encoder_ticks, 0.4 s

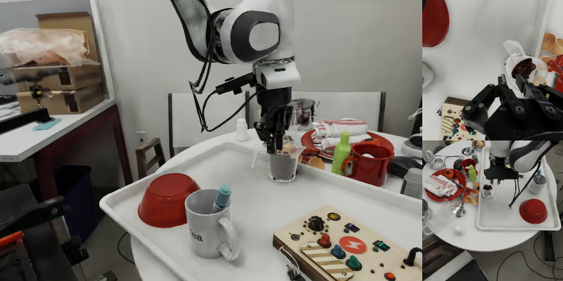R joints 9 48 -8 -101 9 152 80, 668 21 105, 7 0 -100, 99 12 7, 24. Camera 159 -364 396, 58 72 -39, 76 -65 -6
2151,2593,1962,903,2150,3777,2961,24

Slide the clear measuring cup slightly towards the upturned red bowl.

2135,2605,1981,893,2156,3819,2934,24
